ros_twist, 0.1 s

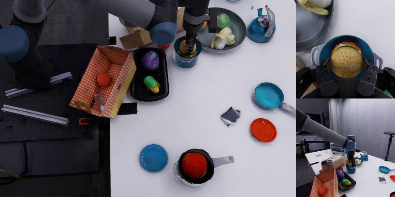R 646 29 94, 0 0 -100, -17 -99 0, 60. Camera 450 -618 926, 2 45 -89, 100 -6 -1

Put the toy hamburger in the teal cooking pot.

twist: {linear: {x: 0.000, y: 0.000, z: -0.052}, angular: {x: 0.00, y: 0.00, z: 0.00}}
gripper: {position: 0.020}
